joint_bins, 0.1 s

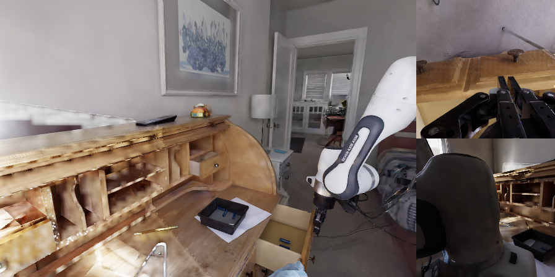R joints -28 17 11 -149 -5 170 -23, 436 -119 7, 8 0 -100, -19 98 -1, 8. Camera 165 670 537, 75 -63 -21, -64 -77 -1

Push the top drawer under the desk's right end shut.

136 142 120 127 126 144 131 0
